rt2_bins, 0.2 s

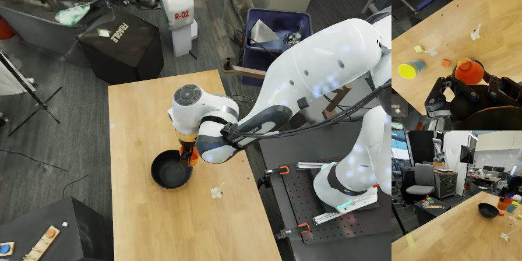R 522 -161 186, 0 0 -100, 36 93 0, 78. Camera 546 222 1006, -6 -50 -86, -99 11 0

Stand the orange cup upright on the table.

0 133 148 124 128 127 131 145
